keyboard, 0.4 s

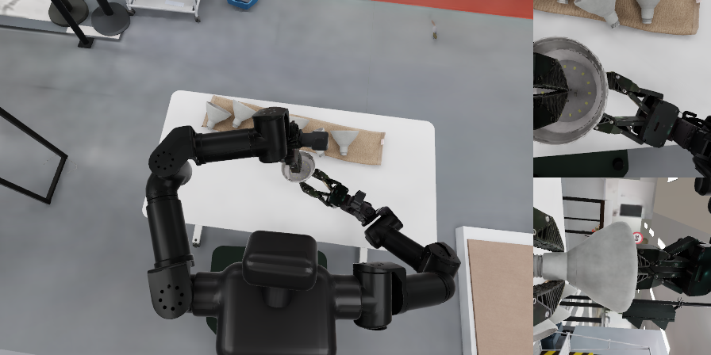R 144 1149 385, -86 -12 50, 51 -6 86, 33. L 121 1090 394, 29 95 -10, -15 -6 -99, 0. Camera 1354, 1 95 31, 100 -1 0

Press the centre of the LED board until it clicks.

R> a1 r2 x33 L> a13 r49 w3 z32
